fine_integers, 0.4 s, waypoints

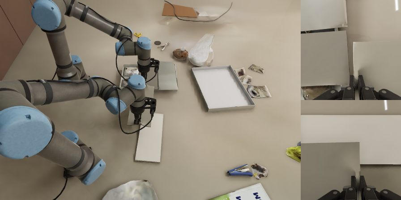R 348 -195 119, 0 0 -100, -30 -95 0, 9. L 441 103 120, 0 1 -100, -30 -95 -1, 9. Camera 280 -787 977, 15 64 -75, 98 -22 0
34829,-19545,11893,31016,-4722,-20,918,44114,10336,11991,-31002,4705,32,891

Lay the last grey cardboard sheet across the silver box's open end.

34138,-3747,11811,31066,-4180,-36,0,42403,26236,12088,-31178,4137,108,3
